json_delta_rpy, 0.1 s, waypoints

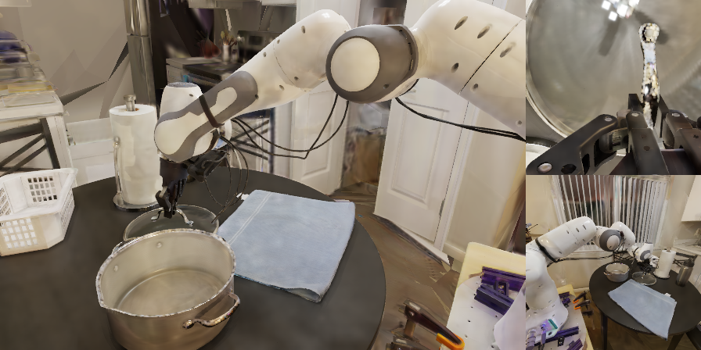R 814 28 63, 18 7 -98, -36 93 0, 15. Camera 143 567 539, 52 -75 -41, -82 -57 0

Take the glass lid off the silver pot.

{"arm": {"position": {"x": -13.9, "y": 2.6, "z": 30.0}, "rotation": {"roll": -0.1, "pitch": 0.4, "yaw": -0.1}, "grip": 0.41}}
